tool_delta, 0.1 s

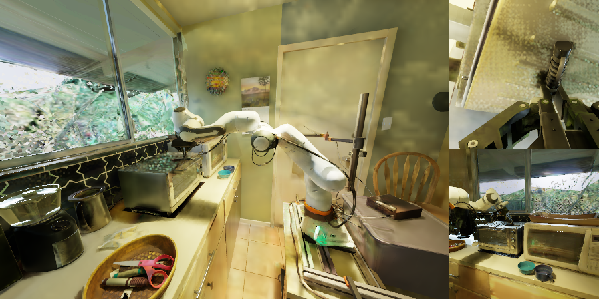R -297 236 972, -14 85 51, -98 -6 -18, 12. Camera 733, -1 22 98, 100 3 0

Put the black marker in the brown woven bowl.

R499502502501499499488
